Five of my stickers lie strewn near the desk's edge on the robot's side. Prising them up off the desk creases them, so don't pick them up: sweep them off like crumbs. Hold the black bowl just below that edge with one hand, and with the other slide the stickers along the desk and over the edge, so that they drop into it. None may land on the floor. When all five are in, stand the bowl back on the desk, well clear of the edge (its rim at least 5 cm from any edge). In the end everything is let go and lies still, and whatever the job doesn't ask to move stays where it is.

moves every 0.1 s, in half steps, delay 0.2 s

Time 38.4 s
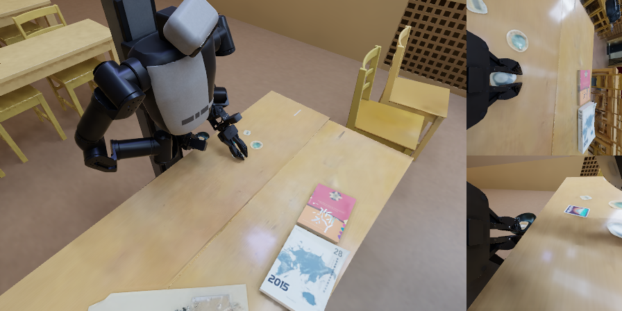C547 R454761517526575561471566431007e375679431 L514751483556572459441500419020e455654576

L470504521504502505500
R500504500 L470504521504502505500
L470504521
L469504523504500505500
L469504523504500505500
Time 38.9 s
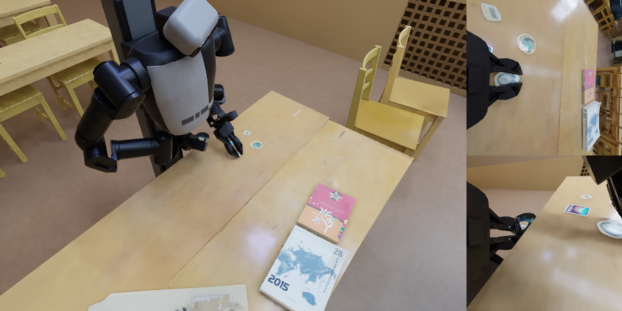C547 R454762517526575561471566430007e375679431 L508751487553574460440500420020e454649578

L469504523504500505500
L470504524504500505500
L475504520
L475504520504500505500
L473504520
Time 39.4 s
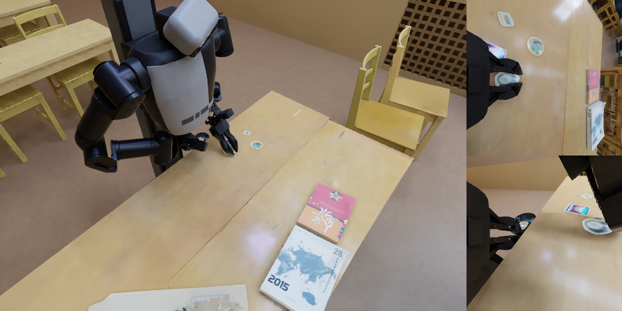C547 R454762517526575561471566430007e375679431 L503751491551577461440500420020e453645580

L469504523504500505500
L469504523504500505500
L470504524504502505500
L471504522
L471504522505500503500
